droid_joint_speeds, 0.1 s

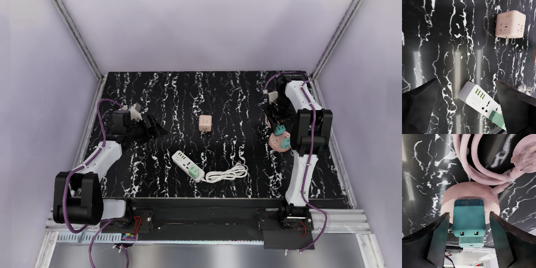R joints -1 127 107 -73 1 -19, 384 -325 62, -4 -1 -100, 31 -95 0, 55. L joints -3 76 40 -8 26 -29, 323 201 105, 62 -47 -62, 2 -79 62, 82. Camera -161 1 955, 50 2 -87, 1 -100 -2

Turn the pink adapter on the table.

[0.00, 0.02, 0.12, -0.09, 0.00, -0.01, 0.34, 0.00, 0.00, 0.00, 0.00, 0.00, 0.00, 0.05]
